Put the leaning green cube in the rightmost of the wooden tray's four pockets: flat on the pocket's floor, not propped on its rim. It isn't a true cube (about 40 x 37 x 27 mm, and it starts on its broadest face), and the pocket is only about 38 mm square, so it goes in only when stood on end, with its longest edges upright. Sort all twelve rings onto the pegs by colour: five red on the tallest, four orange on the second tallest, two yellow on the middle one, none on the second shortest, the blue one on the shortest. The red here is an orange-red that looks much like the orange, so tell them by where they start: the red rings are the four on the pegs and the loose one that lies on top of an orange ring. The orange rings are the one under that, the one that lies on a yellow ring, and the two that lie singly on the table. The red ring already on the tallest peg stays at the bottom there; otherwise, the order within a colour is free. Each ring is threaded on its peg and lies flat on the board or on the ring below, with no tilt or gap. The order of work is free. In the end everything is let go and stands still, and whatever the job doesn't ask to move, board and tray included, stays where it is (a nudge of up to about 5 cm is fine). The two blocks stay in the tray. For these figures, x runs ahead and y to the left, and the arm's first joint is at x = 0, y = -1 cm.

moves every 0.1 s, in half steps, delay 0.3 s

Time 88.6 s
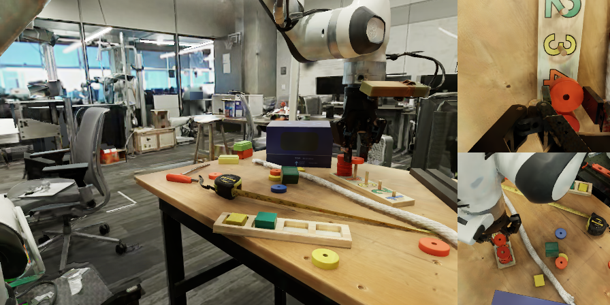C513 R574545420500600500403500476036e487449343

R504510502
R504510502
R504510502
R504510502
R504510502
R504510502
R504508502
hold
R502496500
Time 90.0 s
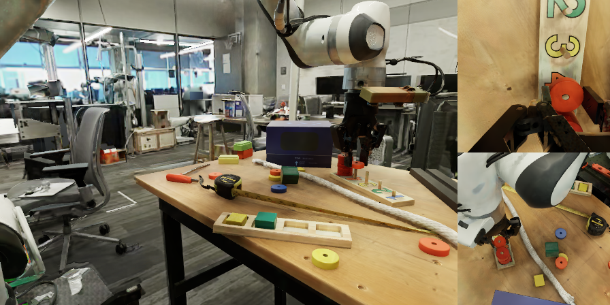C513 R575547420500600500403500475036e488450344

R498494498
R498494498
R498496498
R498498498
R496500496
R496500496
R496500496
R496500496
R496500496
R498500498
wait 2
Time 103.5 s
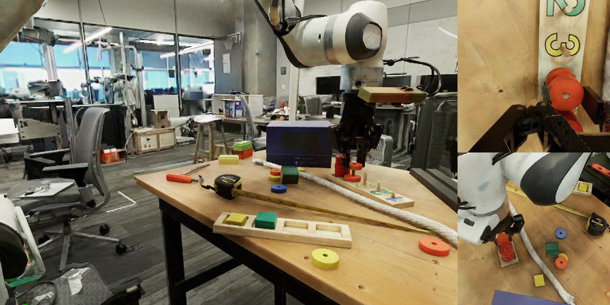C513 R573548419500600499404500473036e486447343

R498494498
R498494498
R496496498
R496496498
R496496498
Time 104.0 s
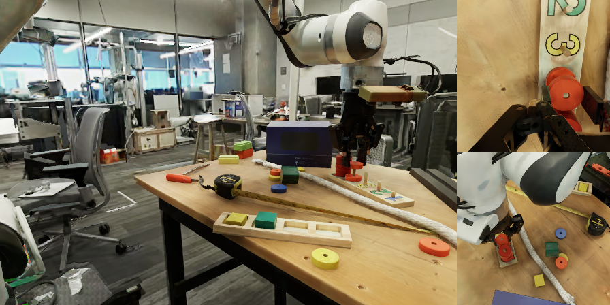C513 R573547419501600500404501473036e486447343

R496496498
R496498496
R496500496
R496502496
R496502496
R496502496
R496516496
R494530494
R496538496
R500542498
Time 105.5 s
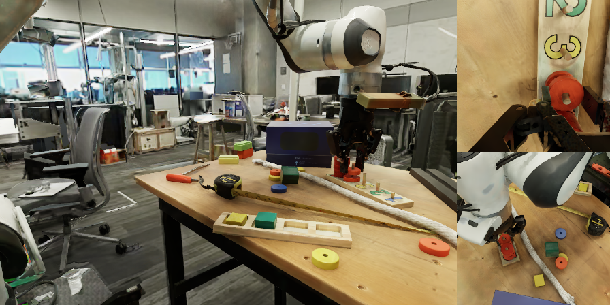C513 R572551417499600499404499473042e486447343

R510470497502504498500
R509458451502528498500
R506446405502552498500
R501454364500578500500
R494464340500592500500
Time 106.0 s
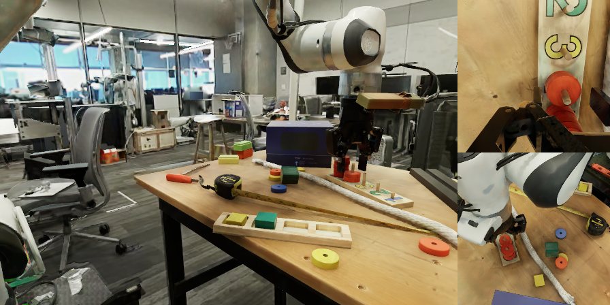C513 R572550417500600499403499474052e486446342

R486478339500602500500
R480488347500606498500
R477494357500608498500
R477496363502608498500
R479494363502608498500
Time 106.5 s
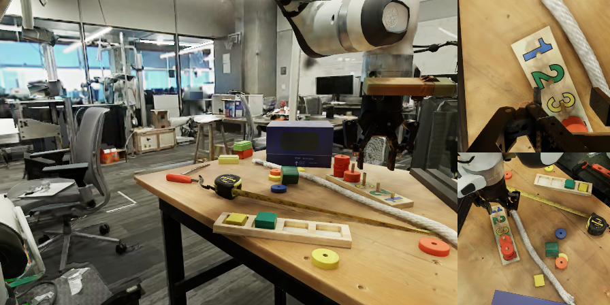C513 R575543391499600499405500530052e480435333

R481492361502608498500
R481496357500606498500
R483502353502602498500
R484520375502582498500
R485536397502564498500
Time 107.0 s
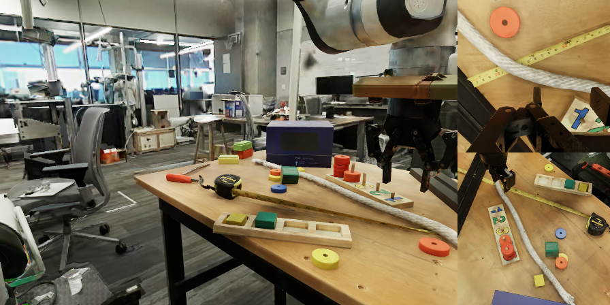C513 R574544364499600499445500584052e475427324

R488542439502540498500
R492544472500522498500
R498528494500512498500
R504516502500506496500
R510508505
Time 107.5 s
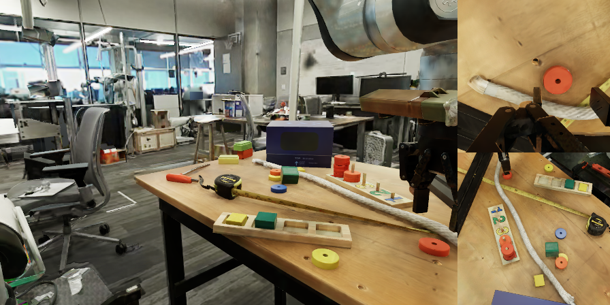C513 R572549345498600500479500598052e472424318

R510504505
R510504505
R510504505
R508504503
R506504504
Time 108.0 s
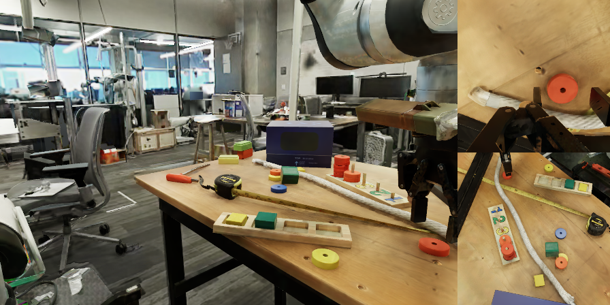C513 R571552344499600500482500598052e472424318

R504502502
R504502502
R504500500
R504498500
R504498500
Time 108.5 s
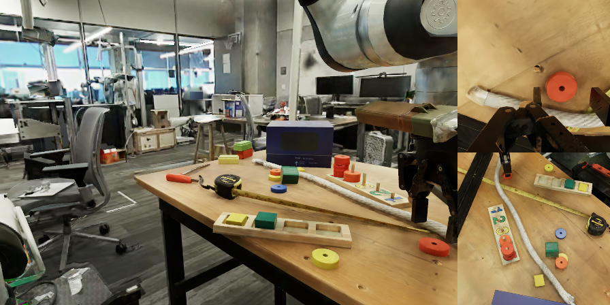C513 R571552345500600500483500598052e473425319

R504498500
R504498498
hold
hold
hold
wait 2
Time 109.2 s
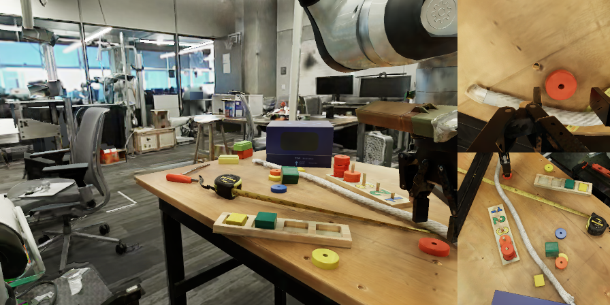C513 R572552345500600500483500599052e473425319

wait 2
R498510502
R498522502
R500532502
R502538502
R504532502
R506526504
R506514506
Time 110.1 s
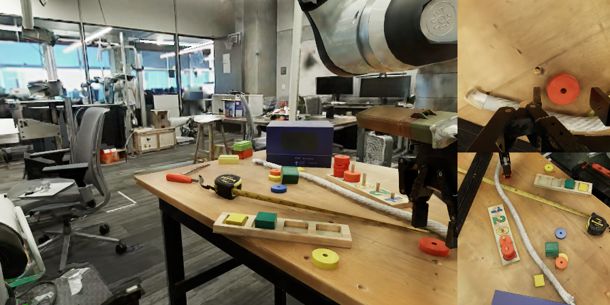C513 R571555345499600499484501599052e474426320

R504506506
R504502506
R504500506
R504500506
R502500506
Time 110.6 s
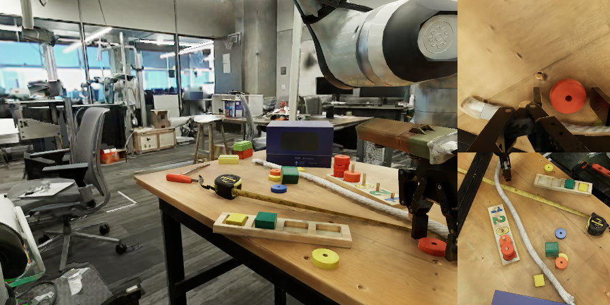C513 R571558344499600499485501599052e476427322

R502502504502496498460
R500504502502498500460
R500504498502498500460
R500504496500500500460
R498480496500498500465
R498456496500496500465
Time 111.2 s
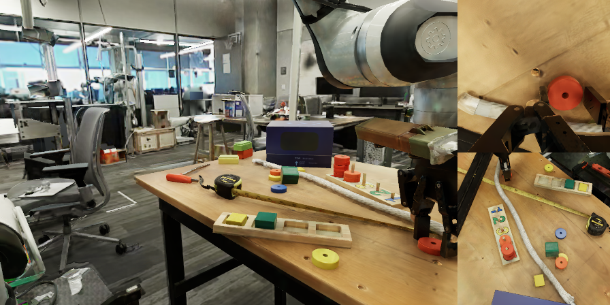C513 R572558346500600500483500599036e476427322

R497414518500474500465
R495374540500452502490
R489372583498428504490
R485384615498410504490
R482424631496400502490
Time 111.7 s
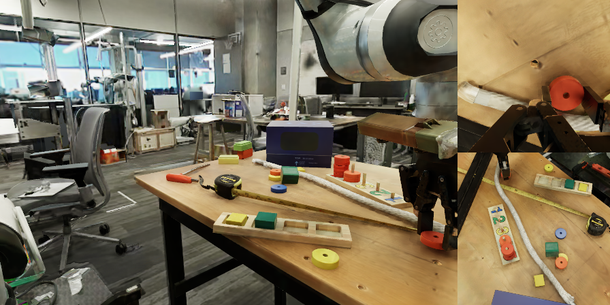C513 R574553348501600500473500596036e474426321

R484460633492396503490
R488484629490394503490
R498498626490392503490
R506502630490392503490
R511502634490392501490
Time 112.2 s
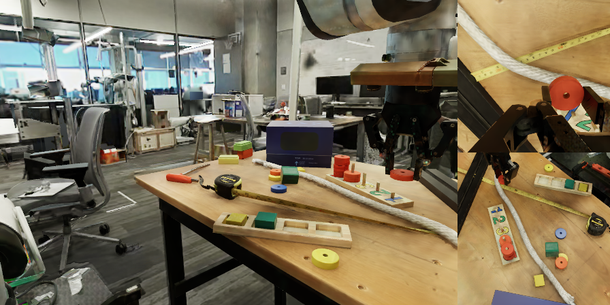C513 R571538374502600504422499562036e472426322

R513500641490398501490
R513498647490402499490
R515504635490420499490
R516512619490438499490
R515524577488462501490
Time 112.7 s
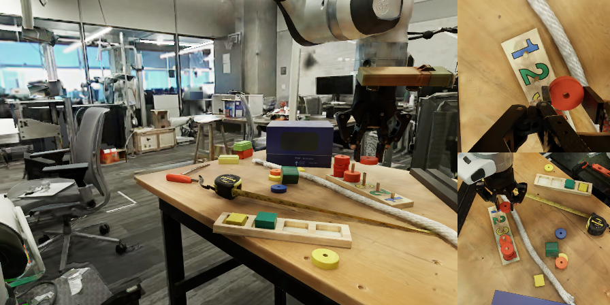C513 R570538399501600504400500505036e477432331

R515534543488480501490
R515524515490490499490
R512510501490496499490
R508494497490498499490
R506486496492498499490
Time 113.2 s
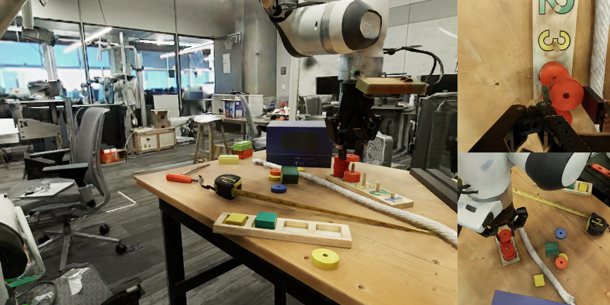C513 R571544418499600504404500473036e483442340

R504488494492498499490
R501490492490498499490
R502492494492500499490
R502494496
hold
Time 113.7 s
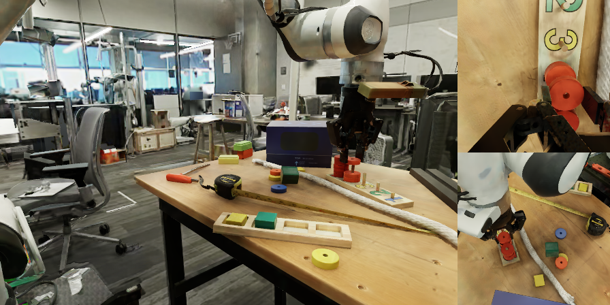C513 R572544418500600502404500472036e485444341

hold
hold
hold
hold
R498504498
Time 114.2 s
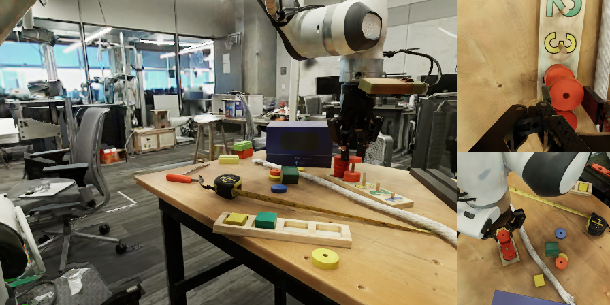C513 R572543418500600500404500471036e484445342

R498508498
R496512498
R496514498
R498512500
R500510500
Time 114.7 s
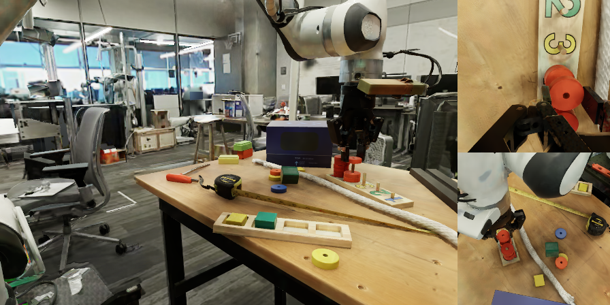C513 R572544417500600499404500473036e484445342

R502508504
R504506506
R504508506
R504510506
R504510506
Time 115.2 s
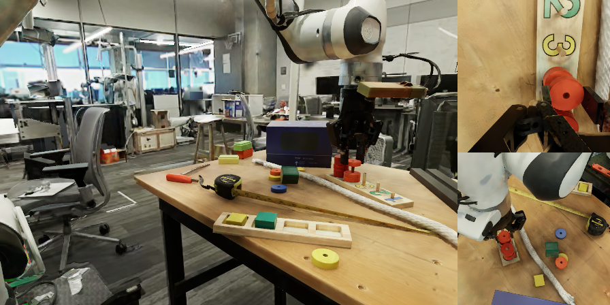C513 R572545417500600499404499473036e485445343

R504510506
R504510506
R504510506
R504510504
R504510504
R504510504
R504510504
R504508504
hold
R500488502
R500482502
R498484500
R496488498
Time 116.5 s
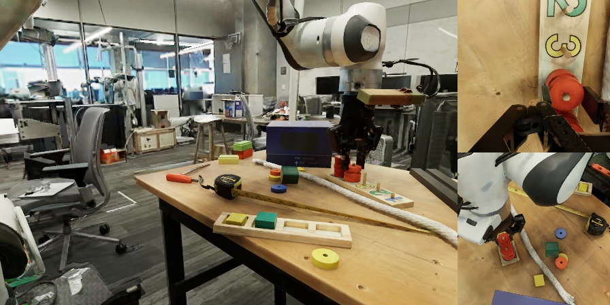C513 R572549418500600499404500473036e486447343

R494492496
R494494494
R492496495
R492498495
R492500495
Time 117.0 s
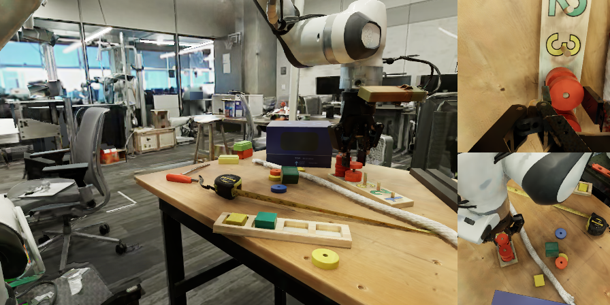C513 R573547419501600500404501473036e485447343

R492500493
R492502493
R492500495
R494500496
R496500496
hold
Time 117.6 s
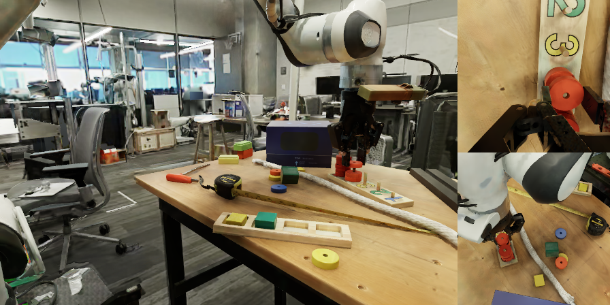C513 R573546418501600500404501473036e485446343

hold
hold
hold
hold
hold
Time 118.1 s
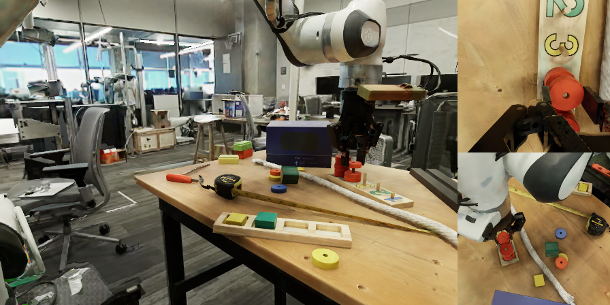C513 R572546418500600499404500473036e485446343

R502514504
R504528506
R504526506500500500517
R506522508502500500517
R511518509502500500517
R513516511502500498510
R510490505
R508464501
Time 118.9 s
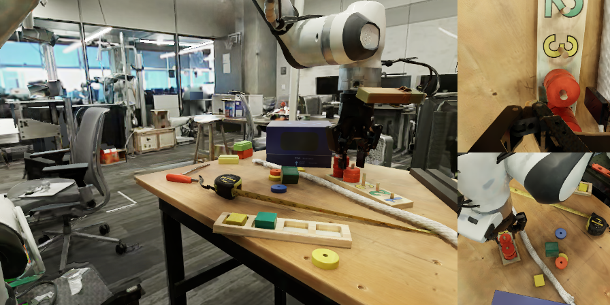C513 R571548417499600499404499473051e485446343

R483452457
R458442410
R431454362
R415468331
R404482318
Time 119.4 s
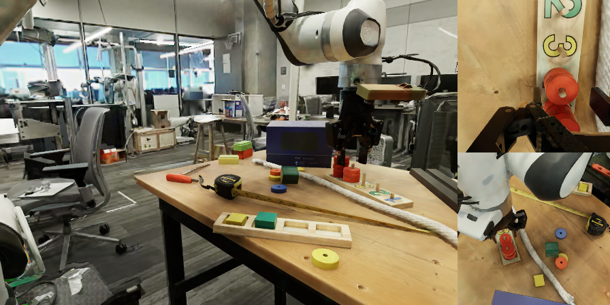C513 R570544414499600499404499473052e482441339

R398490314504498496500
R396494316504498494500
R398492320504498494500
R400490322503498492500
R405488326503496492500
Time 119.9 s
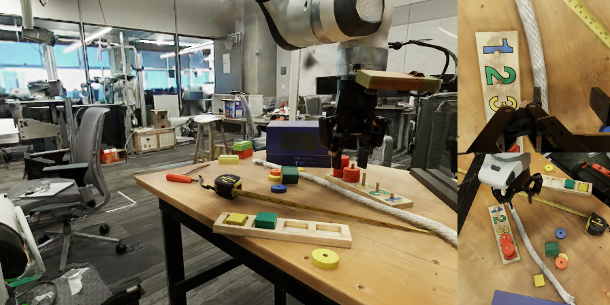C513 R557541388497600498403496475052e471426325

R407498330505496490500
R411508333505496490500
R427536366505496490500
R445560399505496492500
R472566444505496492500
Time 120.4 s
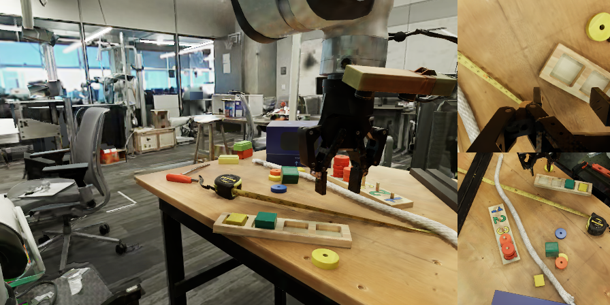C513 R537543352496600497403496476052e453416306

R494562474503496492500
R509538491503496492500
R520520499503496492500
R524508500504496494500
R526502500502496494500
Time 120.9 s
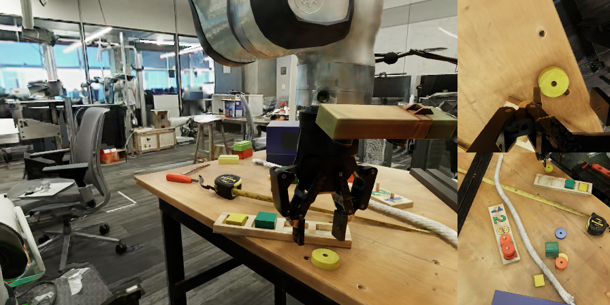C513 R528552339497600499403497477052e446415299

R526502500502496494500
R526502500502496494500
R522502501
R516502499
R510502499
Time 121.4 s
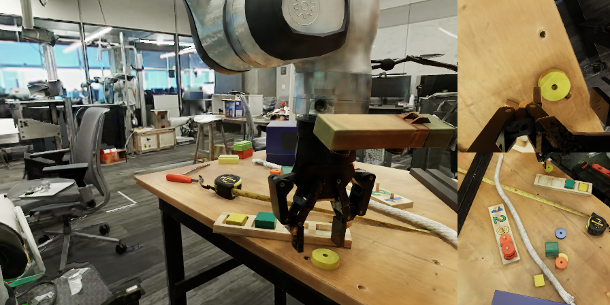C513 R528554339499600499403499476052e447415300

R508500501
R506498502
R504498502
hold
hold
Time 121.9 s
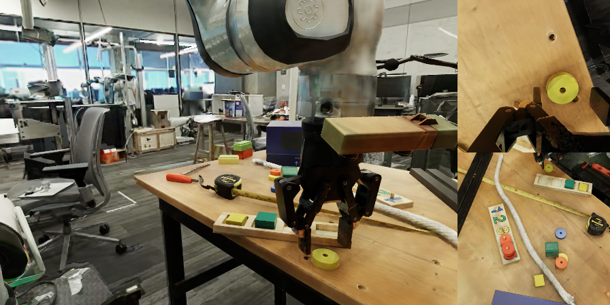C513 R531554339500600500403500475052e448415300

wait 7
R496512500
R494524498
R496526498
R496526500
R500518502
R500512504
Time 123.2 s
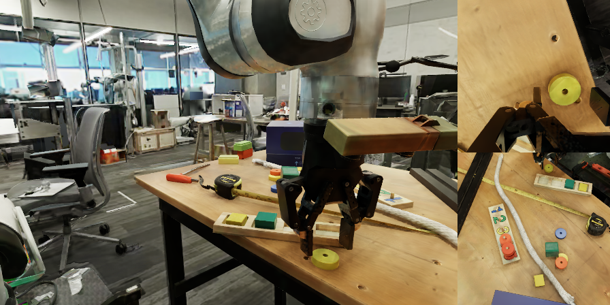C513 R531556339500600499403499474052e449415301

R500506504
R500504506
R500504506
R500504506
R498504504504500498460
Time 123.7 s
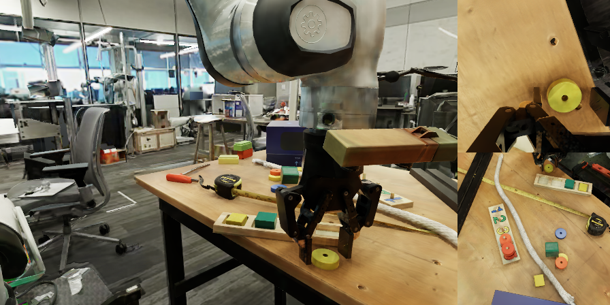C513 R530558338499600498403499474052e451415302

R496504502504502500460
R496504502502502500460
R496502500502500500460
R498478500502500500465
R498456502502500502465
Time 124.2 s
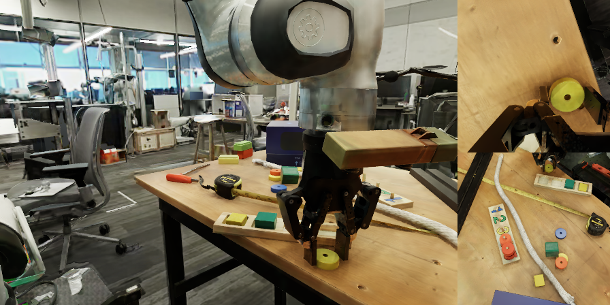C513 R531558339501600499403500475036e451415302

R514422527500500502465
R529390552
R554394591500498502490
R570412618
R579448635
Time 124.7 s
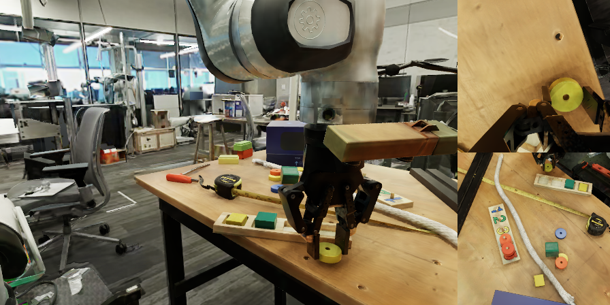C513 R532555341501600500403501474036e450415302

R587478643494504506490
R596500646493504508490
R602512648491504509490
R604512648491504509490
R606510650493504508490
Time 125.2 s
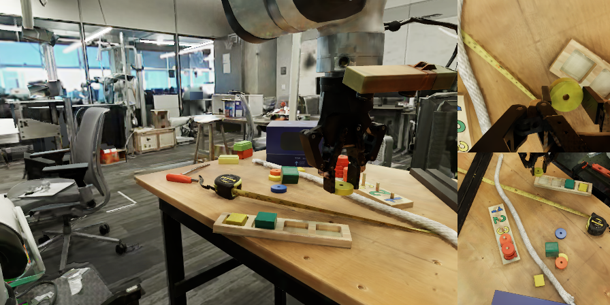C513 R546540365504600504404505471036e455417309

R606506648493506508490
R603502646495506508490
R594504630494506506490
R586508617494506506490
R563518582494506506490
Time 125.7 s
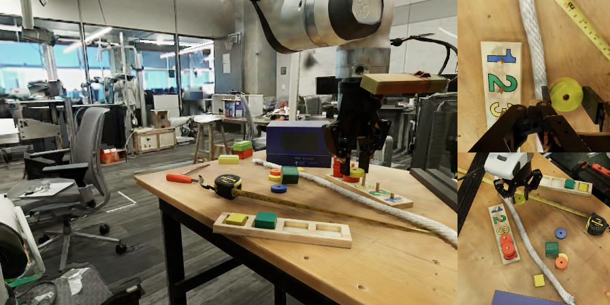C513 R563542392503600502405503470036e472427326

R544524555494508506490
R526518528494508506490
R515506511494508506490
R508494503496508506490
R504488502496508504490
